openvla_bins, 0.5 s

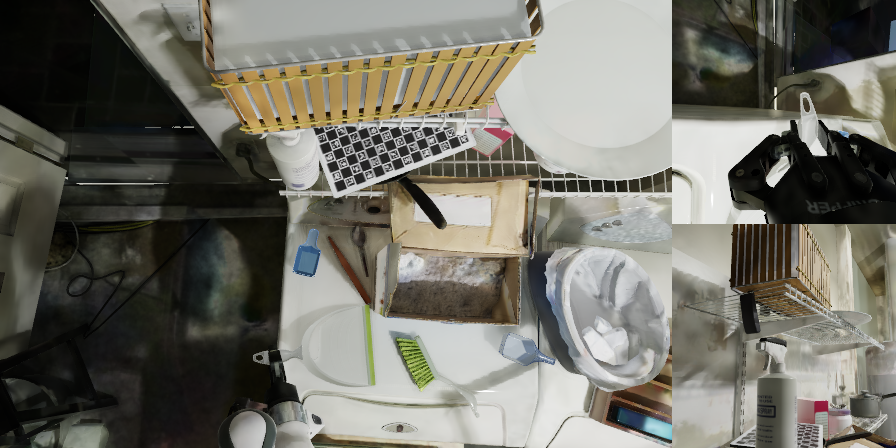R -150 313 1075, -25 -50 83, -2 -85 -52, 32. Camera 1202, 0 -16 -99

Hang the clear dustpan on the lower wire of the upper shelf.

109 124 95 128 128 128 0
